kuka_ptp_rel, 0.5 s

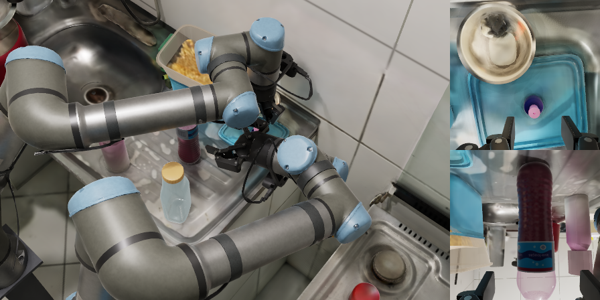R joints 71 -73 87 -45 -31 26, 531 -49 262, -16 94 -29, -99 -17 -1, 83. L joints 56 -54 56 -90 -90 -34, 683 -53 180, 0 0 -100, 0 -100 0, 49. Camera -10 -562 1355, 40 36 -84, 67 -74 0

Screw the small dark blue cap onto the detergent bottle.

R: GRIP(83.2)
L: PTP_REL {A1 0.01, A2 0.40, A3 6.69, A4 -7.11, A5 0.00, A6 0.01}
L: GRIP(48.4)
